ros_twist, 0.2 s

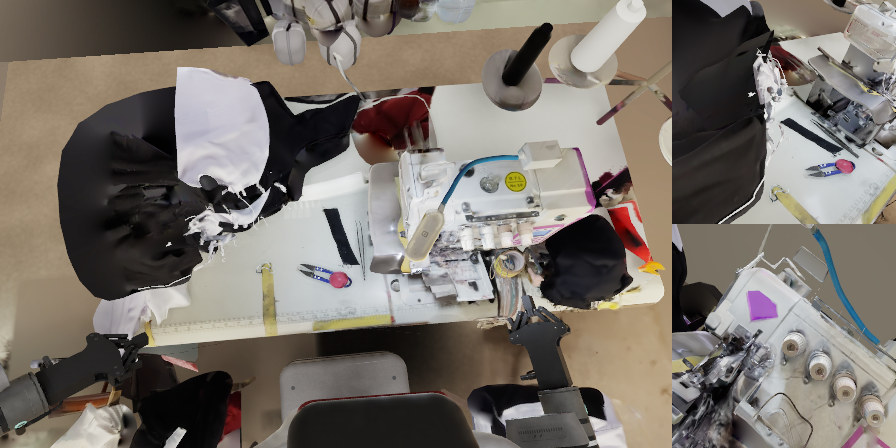R 200 -305 184, 98 5 -18, 16 -75 64, 0. L 188 312 216, 40 -69 -60, -68 -66 30, 0. Camera 179 14 874, 25 -2 -97, -8 -100 0

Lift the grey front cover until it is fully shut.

right_twist: {linear: {x: -0.092, y: 0.049, z: -0.200}, angular: {x: 1.21, y: 0.80, z: 0.08}}
right_gripper: {position: 0.000}
left_twist: {linear: {x: 0.000, y: 0.000, z: 0.000}, angular: {x: 0.00, y: 0.00, z: 0.00}}
left_gripper: {position: 0.000}
